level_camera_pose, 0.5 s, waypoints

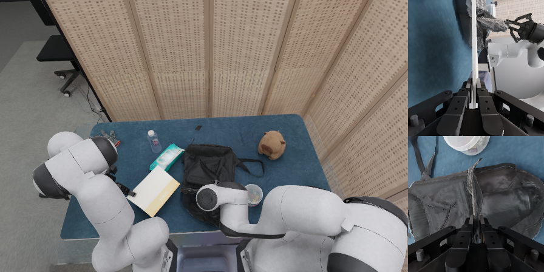R 36 993 357, 11 91 39, -23 41 -88, 7. L -368 1027 366, 88 33 -34, 28 -94 -18, 6. Camera 1145, -1 82 57, 100 2 0
R509748339511591539477541412007 L408757341588533466528406482006

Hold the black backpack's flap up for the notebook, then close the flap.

R512734349509598517473519406000 L408757341588533466528406482000
